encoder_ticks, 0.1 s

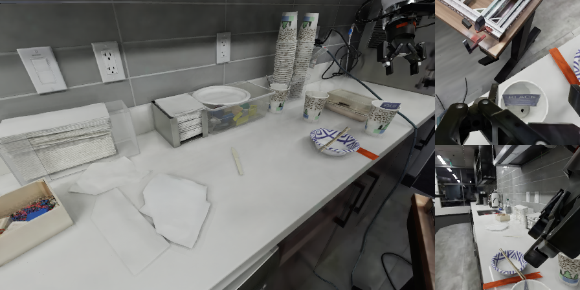R joints 74 -37 -114 -85 -23 66 18, 267 -417 224, -33 49 -81, 82 57 1, 81. Camera 395 498 405, 45 -70 -55, -84 -54 0
2893,1625,751,1082,1789,2804,2256,81

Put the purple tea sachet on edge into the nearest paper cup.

2894,1629,750,1082,1787,2804,2249,81
